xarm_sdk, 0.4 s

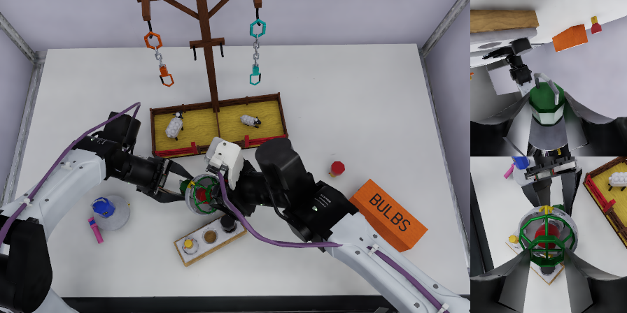R 267 12 205, 23 84 -49, 94 -33 -12, 41. L 300 76 126, -10 -77 -64, 91 -33 26, 36. Camera 68 -35 899, 37 2 -93, 0 -100 -2
right.set_servo_cartesian([266.8, 11.9, 204.9, -166.0, -59.8, 58.5])
right.set_gripper_position(406)
left.set_servo_cartesian([299.7, 76.3, 126.4, 157.7, 46.6, 53.3])
left.set_gripper_position(354)

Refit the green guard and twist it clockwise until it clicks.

right.set_servo_cartesian([263.3, 18.2, 202.9, -179.3, -60.9, 64.0])
right.set_gripper_position(0)
left.set_servo_cartesian([299.9, 76.6, 126.4, 157.7, 46.6, 53.3])
left.set_gripper_position(0)
